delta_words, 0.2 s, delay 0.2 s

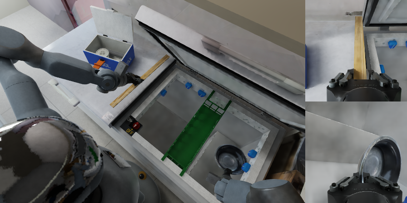R 447 1064 100, 42 83 37, 32 -51 80, 9. L -69 804 594, 47 70 53, 75 0 -66, 30. Camera 883, 0 88 48, 100 0 0

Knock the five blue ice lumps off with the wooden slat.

R right 0 tipaway 0 close 7 L right 1 up 1 near 9 cw 3 tipleft 2 close 30
